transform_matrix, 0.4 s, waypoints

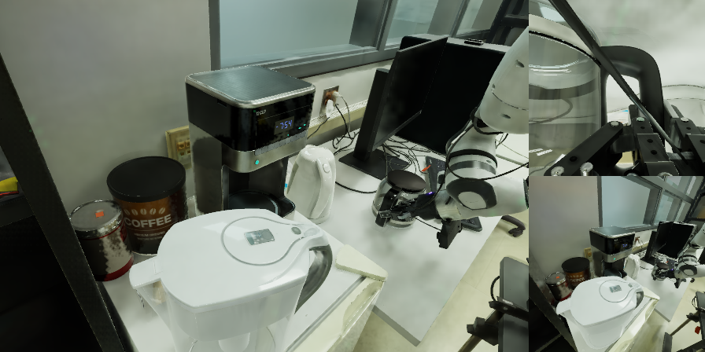R 503 -282 87, 75 -9 -65, 16 99 5, 18. Camera 433 525 660, 46 -69 -56, -81 -59 7
matrix: -0.642 0.155 0.751 0.503 0.136 0.987 -0.088 -0.282 -0.755 0.046 -0.654 0.087; gripper: 0.018

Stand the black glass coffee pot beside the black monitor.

matrix: -0.629 0.161 0.761 0.499 0.148 0.985 -0.086 -0.288 -0.763 0.058 -0.643 0.086; gripper: 0.000
